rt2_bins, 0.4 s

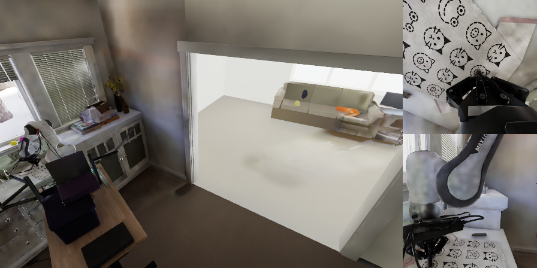R 519 253 18, 4 -3 -100, 52 85 -1, 0. Camera -2008 -5 1477, 63 -58 -52, -68 -73 0

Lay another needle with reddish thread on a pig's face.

0 128 128 131 128 128 128 196
